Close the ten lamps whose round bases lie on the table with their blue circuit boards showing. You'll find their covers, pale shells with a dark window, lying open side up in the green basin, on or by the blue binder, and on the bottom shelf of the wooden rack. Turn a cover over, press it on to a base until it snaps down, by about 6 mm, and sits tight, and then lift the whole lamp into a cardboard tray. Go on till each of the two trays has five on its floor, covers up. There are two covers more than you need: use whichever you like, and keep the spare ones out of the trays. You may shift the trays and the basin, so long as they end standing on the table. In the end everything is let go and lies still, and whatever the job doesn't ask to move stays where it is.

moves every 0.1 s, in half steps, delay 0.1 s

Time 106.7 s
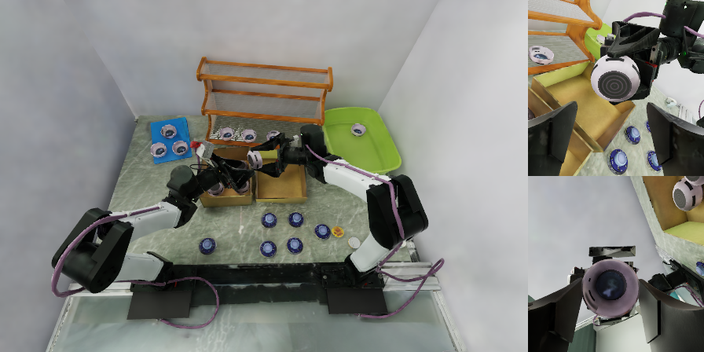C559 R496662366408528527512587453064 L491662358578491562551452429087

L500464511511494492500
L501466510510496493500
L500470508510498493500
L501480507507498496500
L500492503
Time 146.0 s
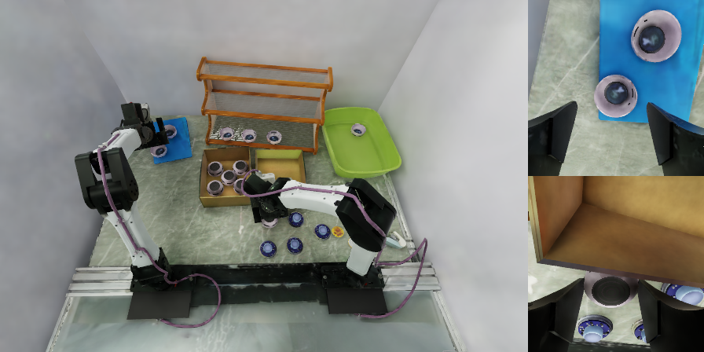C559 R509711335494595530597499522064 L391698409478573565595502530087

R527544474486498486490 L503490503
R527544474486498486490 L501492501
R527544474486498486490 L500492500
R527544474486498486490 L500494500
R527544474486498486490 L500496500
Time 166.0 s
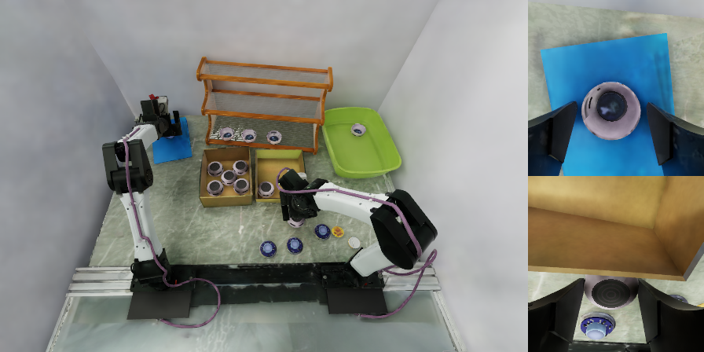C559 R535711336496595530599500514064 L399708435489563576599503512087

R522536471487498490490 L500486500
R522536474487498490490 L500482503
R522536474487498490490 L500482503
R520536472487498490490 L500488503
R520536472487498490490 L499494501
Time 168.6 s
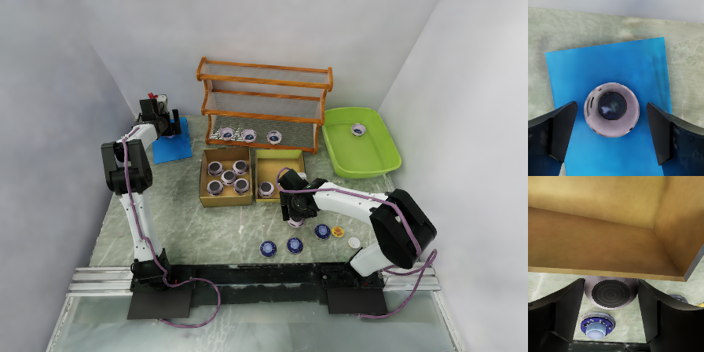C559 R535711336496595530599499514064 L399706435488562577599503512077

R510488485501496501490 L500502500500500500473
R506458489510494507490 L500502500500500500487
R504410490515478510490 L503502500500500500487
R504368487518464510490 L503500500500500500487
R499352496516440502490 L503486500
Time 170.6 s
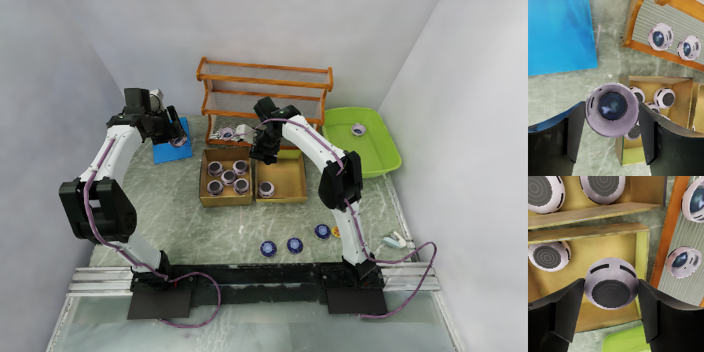C559 R505686387467593516501483599064 L431666388517572567594467512064

R504502493494490503490 L552506436479502476490
R504506493494494503490 L535518455483500483490
R504506493494496503490 L525520468486502488490
R503506494494496503490 L520516475490502490490
R503504494494498503490 L520508478492502491490
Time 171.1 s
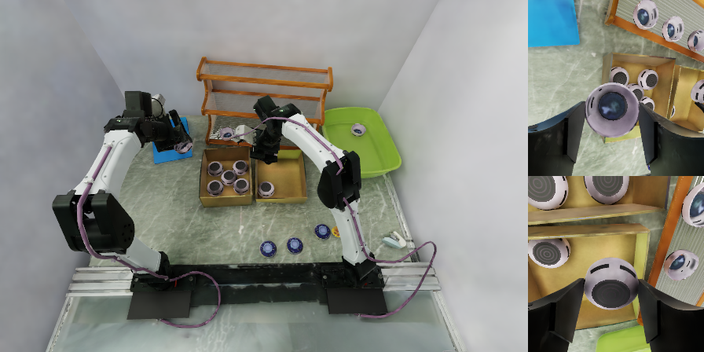C559 R505686387467593515499484599064 L434667384520574564592463514064

R503504494 L520508481492502491490
R500504494 L516506482493502493490
R499504496 L513504488496502496490
R499504496 L506502492
R500504497
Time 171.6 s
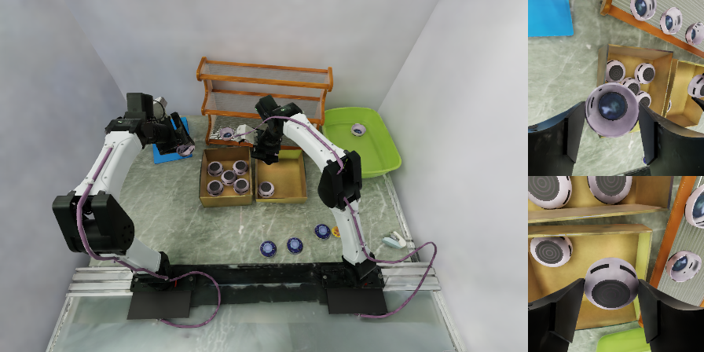C559 R505686387465593513498486599064 L436668381524575561590460515064

R500504497
R500504497
R500504497
hold
hold
hold
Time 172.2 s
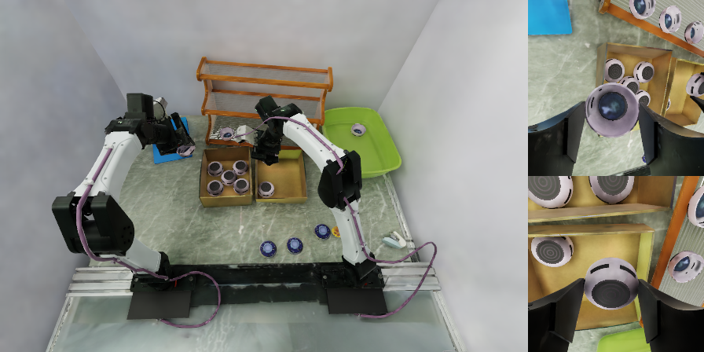C559 R506687386466593512498486599064 L437668381524575561590460515064

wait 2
R499506501499500499490
R499514501
R500540503493500496490
R499566501489500491490
R494594503485500493490
R489606503483500494490
R487590507487500498490
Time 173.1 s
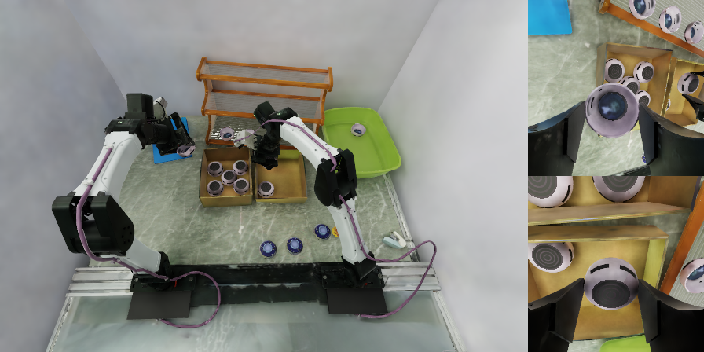C559 R506698386470595505498494600064 L437668381524575561590460515064

R480574508489500503490
R480550505494500506490
R481534507496502507490
R483516508498502507490
R484512507500502506490
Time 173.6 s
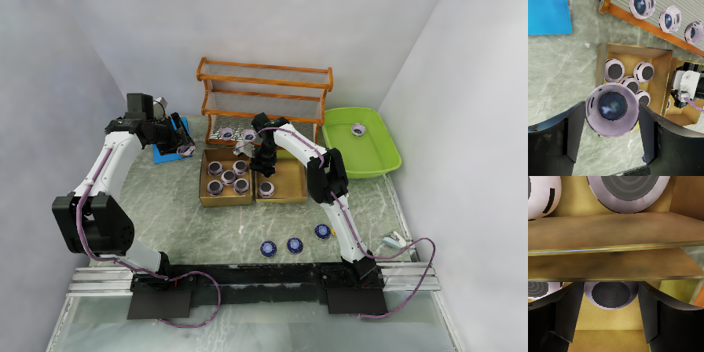C559 R504709386470595500497499600064 L437668381524575561590460515064

R487512504
R489508503
R493504504
R493504501
R494504500
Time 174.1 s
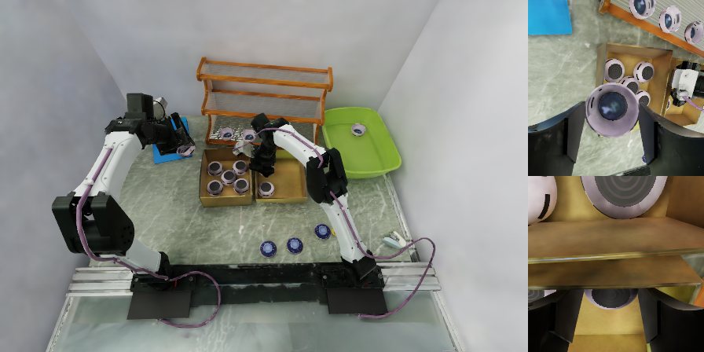C559 R504710387469595501497498600064 L437668381524575561590460515064

R494504500
R496504501
R497504500
hold
hold
R497496503
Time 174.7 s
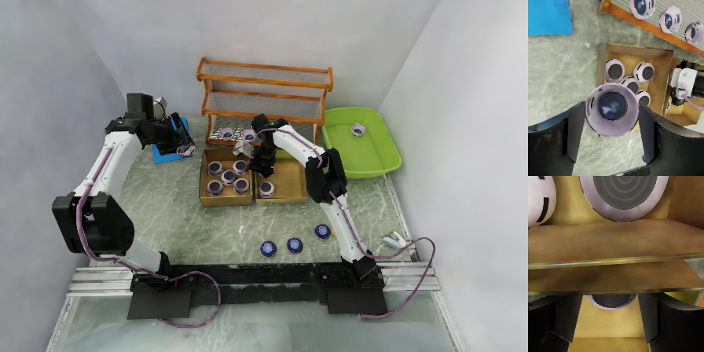C559 R503711387469595500498500600064 L436668381524575561590460515064

R497496503
R497496503
R497498503
R497496503
R497498503
R499496501
R499498501
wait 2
R501500501
R501502501500500500490
R501506501
R500510500
R500512500499500499514 L510500499497500494490
R501512499499500499511 L521498496495502489490
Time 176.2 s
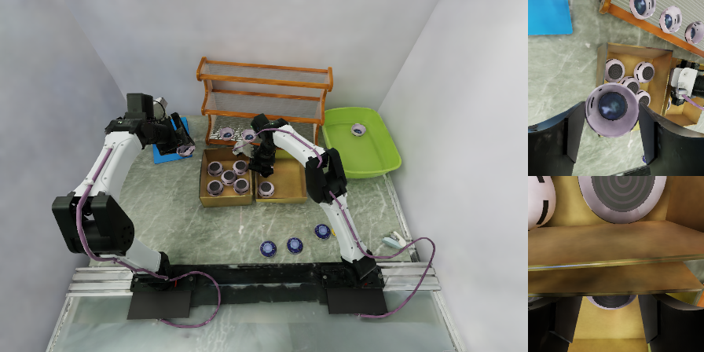C559 R503711387468595500498499600069 L436668381524575561590460515064

R503502500499500499509 L550496488489502474490
R503492500 L578494480482504459490
R503464500504500501500 L610492470474506444490
R503436500510500504500 L628492463467508434490
R506402489512504516500 L635492456463508427490
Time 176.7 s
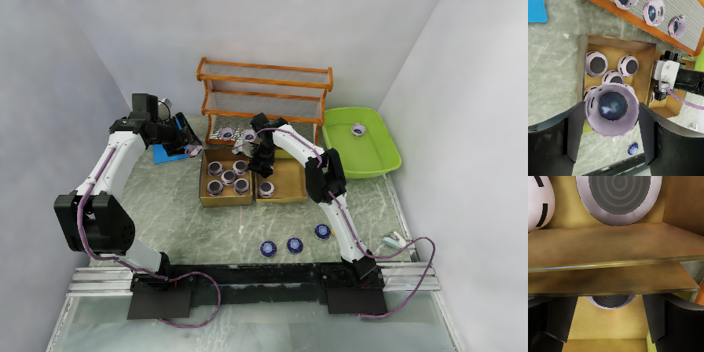C559 R502711387468595500499499600074 L448666379538573556582445516064

R507364485515508527500 L638492453459508423490
R509340466515520553500 L637490455459508423490
R506334461513530574500 L638484459461506421490
R514356451504542591514 L638478462462506420490
R507372455501548602514 L637474463462508420490
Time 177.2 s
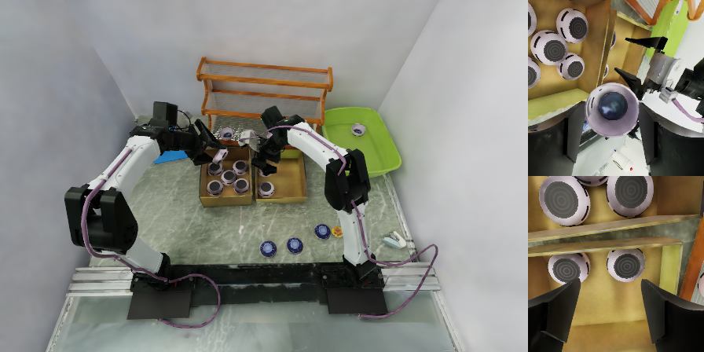C559 R507687378441580511515498599082 L474667370570560538551420531064

R498382455498550610510 L632466467465508420490
R490382452498548616500 L628458471468508420490
R487368454500548619500 L612458475472506430490
R491354459505548620500 L595456481476506437490
R492348460506548619500 L564456491485504453490
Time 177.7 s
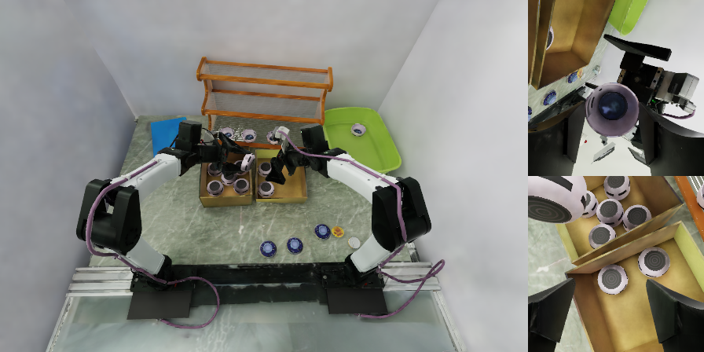C559 R509677367414542529539520590087 L495666365588538528522414546064

R499348456505550620500 L540460498492504466490
R495360463505546609500 L520468500496504479490
R489370474505544598500 L510478496497504486490
R480388491508534575500 L506490494496506490490
R477408508512524553500 L504496490494506494490
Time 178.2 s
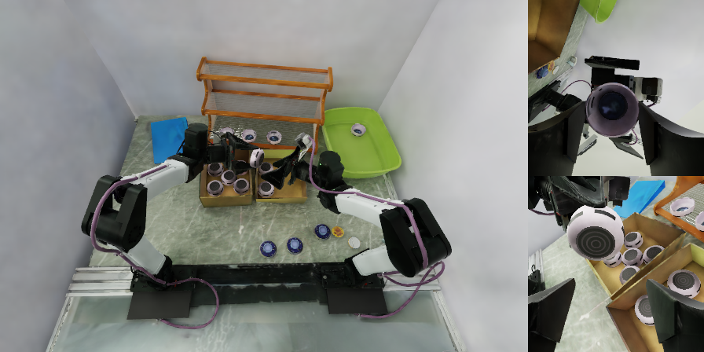C559 R506664359412500547542544579087 L499661366592526529510412547064

R491434520512520533500 L504500490494506497490
R501466521507518519500 L503502489494506497490
R504478516505514511500 L504504490496506499490
R505478511507512510500 L503504492
R505480511507510507500 L503504494
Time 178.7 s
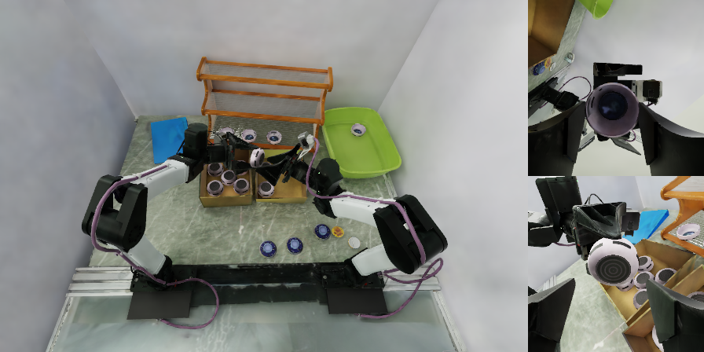C559 R504658361415489551540547578087 L499661365593525527510413549064

R505482509507510507500
R505484509506510506500
R504484507506508506500
R504492504503506503500
R504496501
